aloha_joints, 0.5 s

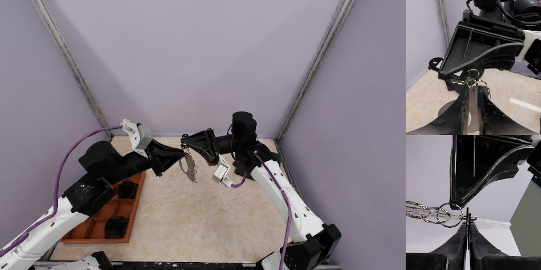R joints 25 88 98 -18 -81 -111, 280 -2 470, -27 96 -1, -20 -5 98, 4. L joints -40 67 78 -2 24 -3, 249 11 462, 43 -89 13, -90 -44 0, 8. Camera -68 -52 857, 70 -1 -71, 1 -100 2
[-0.698, 1.173, 1.360, -0.030, 0.424, -0.057, 0.09, 0.442, 1.538, 1.711, -0.321, -1.411, -1.944, 0.04]

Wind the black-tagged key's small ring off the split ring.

[-0.693, 1.172, 1.352, -0.041, 0.428, -0.060, 0.09, 0.442, 1.538, 1.711, -0.325, -1.415, -1.944, 0.00]
